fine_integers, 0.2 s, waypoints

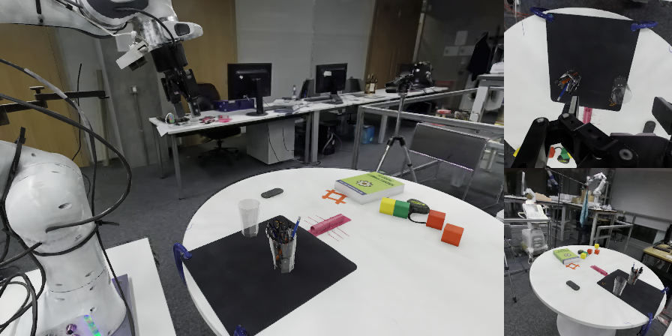R 297 88 462, 18 -11 -98, -19 97 -15, 84. Camera 131 -582 590, 42 83 -37, 89 -46 -2
29669,8813,46223,-2986,29464,-1937,8376

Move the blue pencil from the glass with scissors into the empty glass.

32393,7318,44522,-2774,29852,-1621,4234
